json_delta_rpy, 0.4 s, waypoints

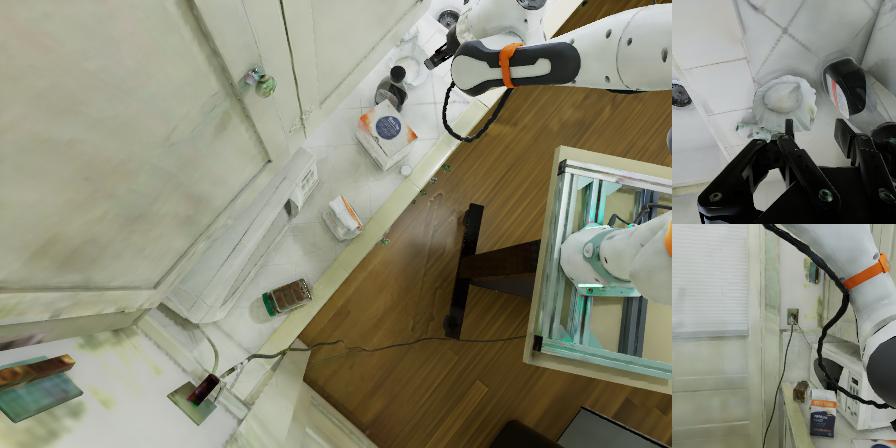R 482 -398 191, 27 -12 -96, 61 79 8, 42. Camera 612 209 1201, 3 -14 -99, -98 -21 1

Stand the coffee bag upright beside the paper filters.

{"arm": {"position": {"x": 35.4, "y": 170.1, "z": 36.6}, "rotation": {"roll": -1.7, "pitch": 12.6, "yaw": 2.9}, "grip": 0.86}}
